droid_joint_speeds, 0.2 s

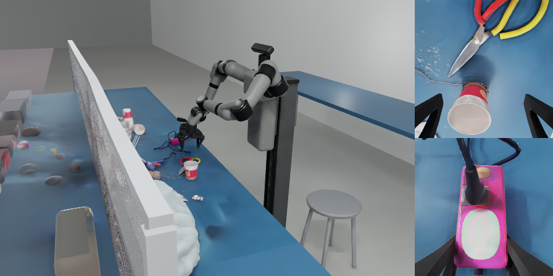R joints -26 88 -76 -89 67 -25 -12, 303 -447 31, 68 20 -71, 27 -96 -1, 43. L joints -52 22 -71 -113 -7 80 -57, 384 -24 136, 5 -6 -100, -100 -4 -5, 84. Camera 938 1687 843, -33 -88 -34, -93 36 0

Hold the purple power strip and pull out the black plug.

[0.00, -0.02, 0.01, 0.09, -0.30, -0.11, -0.26, 1.00, 0.69, 0.18, 0.49, -0.47, 0.02, -0.11, 0.39, 0.08]
